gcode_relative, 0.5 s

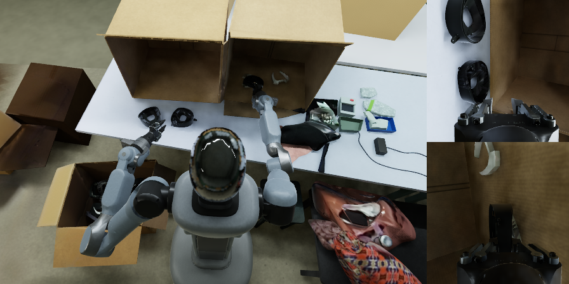R 843 -214 72, 87 8 -49, -49 15 -86, 21. L 463 290 170, 86 -33 -39, 41 0 91, 34. Camera -190 5 1242, 46 2 -89, 6 -100 1

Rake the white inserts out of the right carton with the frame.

T1 G91 G1 X-25.2 Y11.1 Z33.6 A0.8 B2.5 C0.5 S0.0
T2 G91 G1 X0.0 Y0.0 Z0.0 A0.0 B0.0 C0.0 S34.9
